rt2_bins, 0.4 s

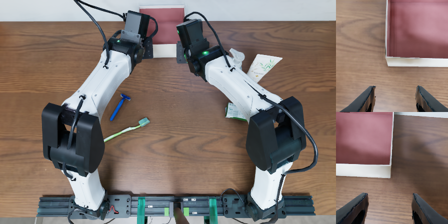R 525 -48 141, 70 2 -72, 5 -100 2, 39. L 522 128 154, 64 2 -77, 4 -100 1, 40. Camera 65 33 788, 32 0 -95, 0 -100 0

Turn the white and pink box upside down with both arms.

0 155 130 119 128 130 124 133 159 131 125 128 128 124 136
